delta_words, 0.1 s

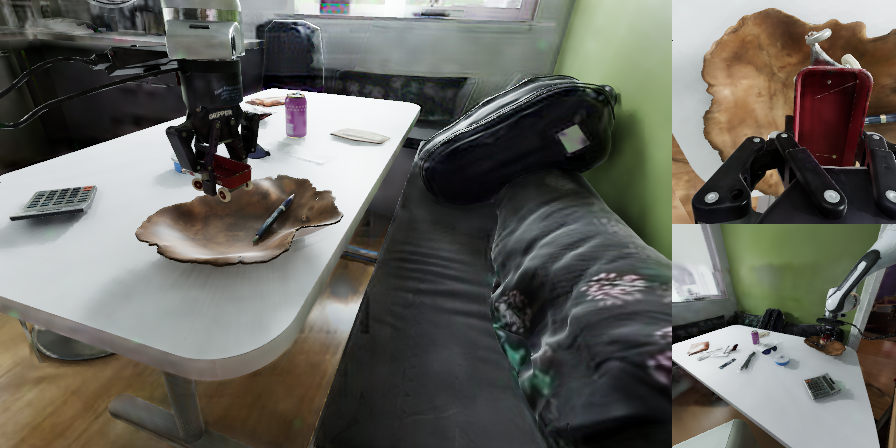R -156 214 480, 0 100 -1, 56 1 83, 49. Camera 317, 2 50 87, 100 -4 0

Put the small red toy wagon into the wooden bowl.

R left 7 down 8 near 11 tipaway 1 cw 5 close 40
